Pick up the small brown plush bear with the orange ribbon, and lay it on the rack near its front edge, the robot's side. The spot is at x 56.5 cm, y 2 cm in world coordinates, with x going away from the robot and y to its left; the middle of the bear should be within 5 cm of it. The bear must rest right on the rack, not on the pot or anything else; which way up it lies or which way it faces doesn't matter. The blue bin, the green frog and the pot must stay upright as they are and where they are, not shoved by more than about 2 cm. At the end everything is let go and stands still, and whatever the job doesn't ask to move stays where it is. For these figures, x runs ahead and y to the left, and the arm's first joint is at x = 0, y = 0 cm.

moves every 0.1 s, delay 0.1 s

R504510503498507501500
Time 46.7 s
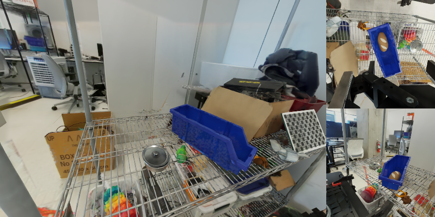C524 R587467320485598509411491455085e621401195

R508520506495515503500
R513532509493521504500
R517541513492524505500
R513533512494519504500
R513534512494519504500
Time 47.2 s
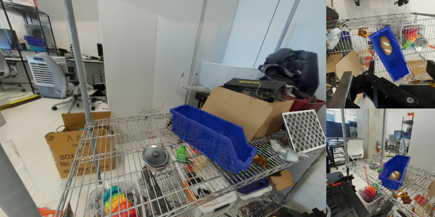C524 R591475321484599505405486473085e620400198

R513535512494521504500
R511528510496518504500
R513532510495519504500
R514535510495521504500
R511528509495518504500
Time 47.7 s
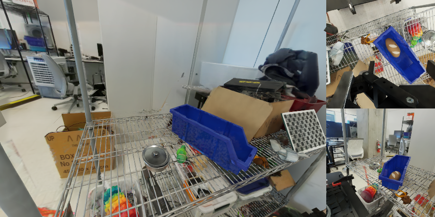C524 R596488325481598502402481496085e619400204

R512532509495519504500
R514535510494521504500
R511529509495517503500
R513533509495519504500
R513536510494521504500
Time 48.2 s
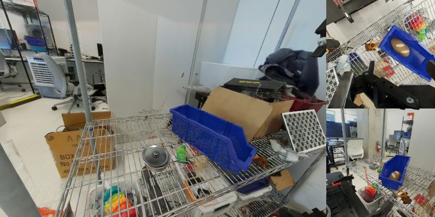C524 R602500327478598500404478519085e618400211

R511529509495518503500
R513533509495519503495
R513536510494521504495
R510530508495518504500
R512534509494519504500
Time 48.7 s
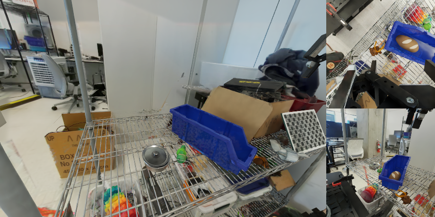C524 R606512329474597499412477541079e618401219

R513537510494521504500
R510530509495518503500
R511535509494519503494
R511538509494521503494
R509531509495518503500
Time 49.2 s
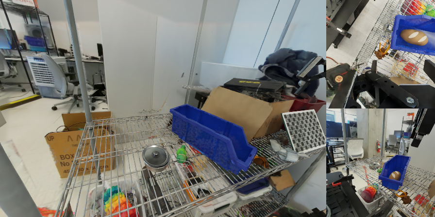C524 R610525331470595498424477561076e617403228

R511535509494519503500
R511538510494521503500
R509530510495517503500
R509535511494519503495
R508538512494521503495
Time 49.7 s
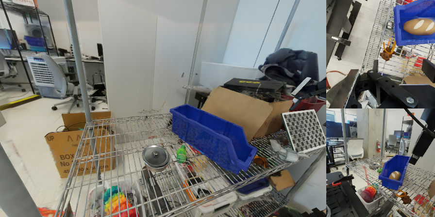C524 R613538332466594498440480578073e617407237

R507531512495518502500
R507536513494519503500
R506539514493521503500
R505532513495517503500
R504537513494519503500
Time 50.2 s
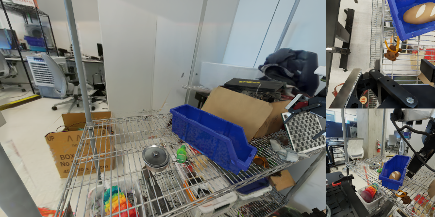C524 R615551333462593499460484590068e617411246

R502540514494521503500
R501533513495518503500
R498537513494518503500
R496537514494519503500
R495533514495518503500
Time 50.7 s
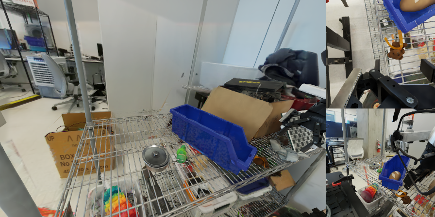C524 R616564335459591501481490598068e616418255

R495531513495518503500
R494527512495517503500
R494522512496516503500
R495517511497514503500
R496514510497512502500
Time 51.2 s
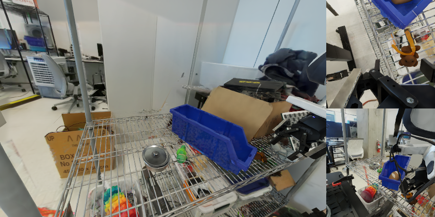C524 R614574336457590503500497600068e616424262

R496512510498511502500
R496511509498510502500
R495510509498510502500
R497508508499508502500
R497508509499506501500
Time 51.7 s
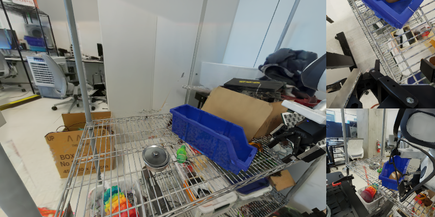C524 R612578336456590505510500599068e616427265

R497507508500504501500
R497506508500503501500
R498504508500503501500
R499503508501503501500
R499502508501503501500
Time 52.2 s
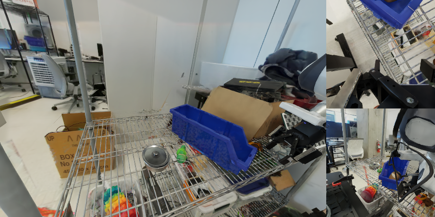C524 R612580337456590505512501599068e615428266

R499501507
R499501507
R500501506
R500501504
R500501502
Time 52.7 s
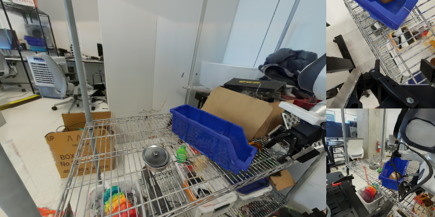C524 R612580338455589506514500599068e616428266

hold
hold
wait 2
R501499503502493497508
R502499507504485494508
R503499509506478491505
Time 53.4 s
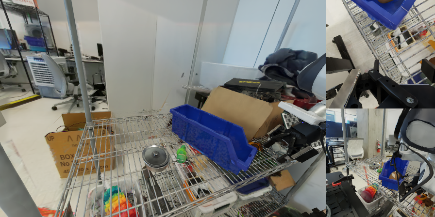C524 R612580339456589507513499599074e616429267

R504500510507474489500
R505501510507472488500
R506501509507471488500
R508501509507471488500
R509501509507471488500
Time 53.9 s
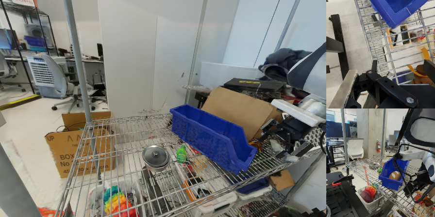C524 R612579344465593504485490598076e614429267

R510501510507471488500
R510501510507471487500
R510501510507471487500
R510500510507471487500
R510500510507471488500
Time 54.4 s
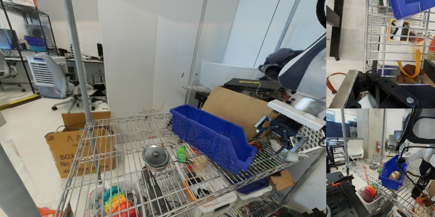C524 R613579349476597504453485587076e611430268

R510500510507471488500
R511500510507471487500
R511500510507471487500
R510501511507471487500
R509501510506470487500
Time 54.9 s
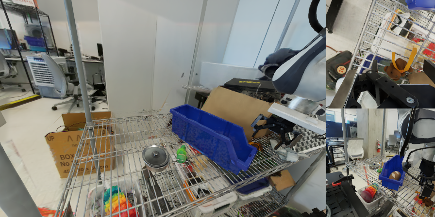C524 R614578354487599508427485567076e608431268

R510501510506470487500
R510501509506472487500
R509501507504478490500
R509502505504479490500
R509502505504479490500
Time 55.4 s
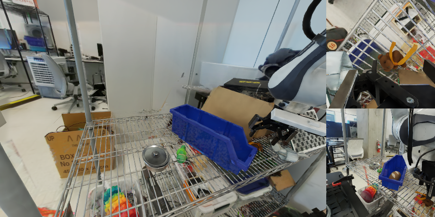C524 R615579358496599514410490542076e606433269

R509502505504480490500
R508502503504480490500
R507502502504480490500
R506502499502485492500
R505501496501489494500
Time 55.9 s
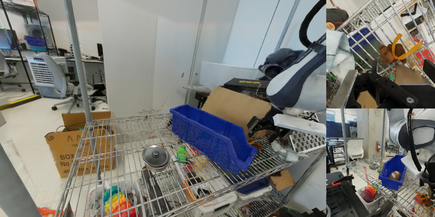C524 R617580362501598520403496523076e605434270

R505499495500492496500
R505498495499494497500
R505498495499495497500
R505498495499495497500
R505498495499496497500
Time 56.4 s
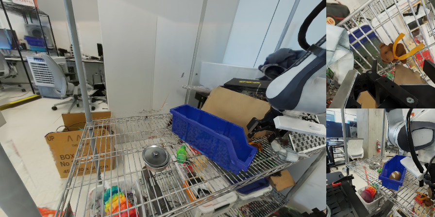C524 R617580362502598521402498519076e605435270

R504498495499497498500
R502497497
R500497498
R499497499
R499497499
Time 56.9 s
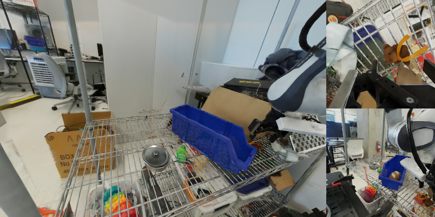C524 R618581361504598521401501515076e605435270

R499497498
R500498498
R500499499
R500499499
hold
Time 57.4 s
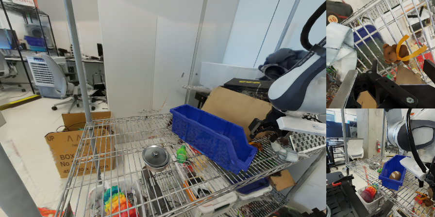C524 R618580361504598521401501515076e605434270

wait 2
R500512503
R501524506
R501532508500499500500
R501538511
R500535515
R500531517
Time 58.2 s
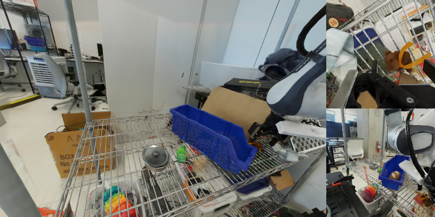C524 R618585359504598519401501515076e605437272

R499522517503499501488
R499516515503499501488
R499511514503499501460
R499509513503499501460
R498509512503500501460
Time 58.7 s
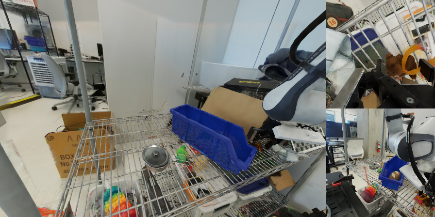C524 R619589360504598519401501514059e605441274

R498509511503500501460
R499509509502500501460
R500508507501500500464
R500505504501500500464
R499505501500500500464
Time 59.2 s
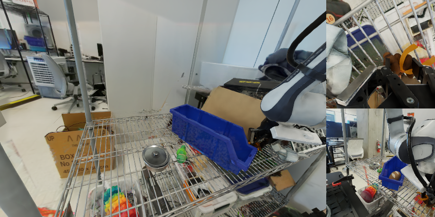C524 R619590363503598521401500513036e606442275

R499504499
R499504498
R499504497
R499504497
R499496495
R498487492
R490475484
R483463476
R483464475
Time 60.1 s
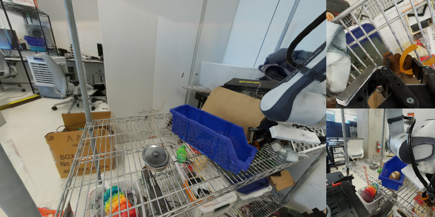C524 R618590364503598522401500513036e606442275

R488467477
R496474481
R502480484499503500490
R504484486499504500490
R503485487499503500490
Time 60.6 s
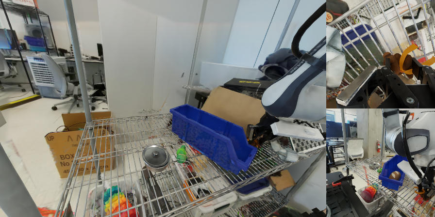C524 R614585361502598522401500511036e604437272

R501486489
R498488492
R498492495
R498497497
hold
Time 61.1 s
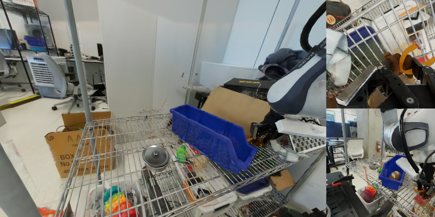C524 R614581358503598522401500513035e604433269

R501503501
R501503502
R501503503
R500503503
R500502503
R500502503
R500502503
R500502503
R497503500498508501490
R494503497496516502490
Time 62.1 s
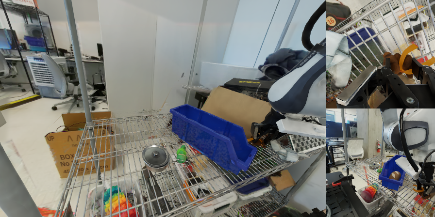C524 R614580357503598521401500514035e603433269

R490504493495522502490
R487504491495525502490
R486506489494527503490
R487508489494528503490
R490511490494528503490
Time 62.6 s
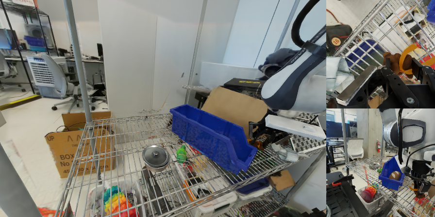C524 R610581353503599513409498541035e597433268

R492513491494528502490
R494516493494527502490
R496517495495525502490
R498515498496520501490
R500513500496518501490
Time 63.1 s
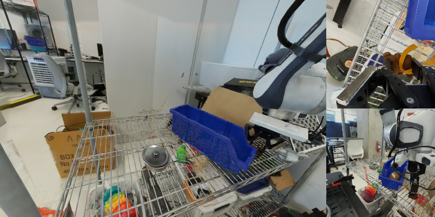C524 R606585349501600504427498569035e593436268

R501512501496518501490
R501509502497513501490
R502507502498508500490
R502505502499504499537
R502504501500503499537
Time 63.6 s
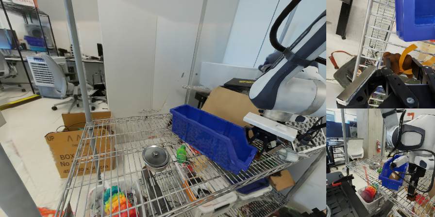C524 R606588349500600500439500579035e592439269

R502503501500502499537
R502502500500501499529
R502502501500501499520
R501502501500501500512
hold
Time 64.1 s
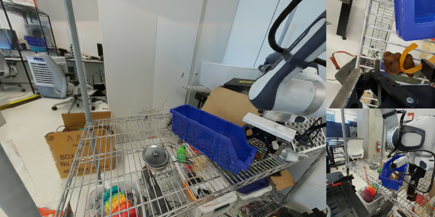C524 R606589349500600500440500580070e591439270

hold
hold
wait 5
R500500499496500505500
R501501499492500511500
R502501501489500516500
